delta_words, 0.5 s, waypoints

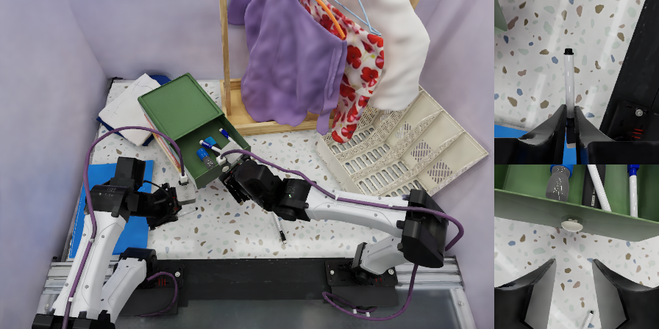R -27 789 385, -54 52 66, 71 -15 69, 43. L -187 821 287, 60 78 19, 32 -1 -95, 9. Camera 973, 1 88 48, 100 -1 0

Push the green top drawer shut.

R left 19 up 19 away 13 tipaway 9 cw 7 tipleft 18 open 1 L right 0 tipaway 0 close 9
